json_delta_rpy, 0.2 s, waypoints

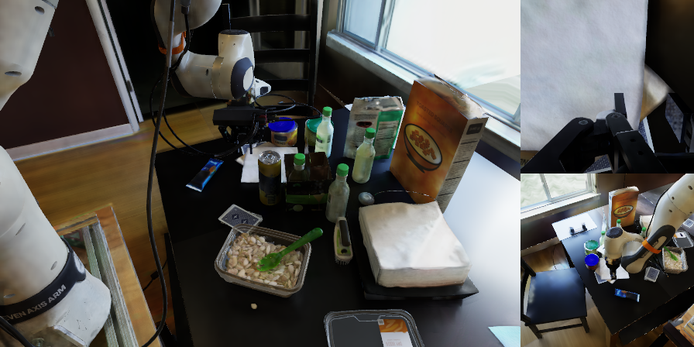R 516 312 47, 0 0 -100, -82 58 0, 35. Camera 157 -404 635, 38 66 -65, 85 -53 -4

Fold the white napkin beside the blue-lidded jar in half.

{"arm": {"position": {"x": 4.5, "y": 2.4, "z": -9.0}, "rotation": {"roll": 0.0, "pitch": -0.1, "yaw": 0.0}}}
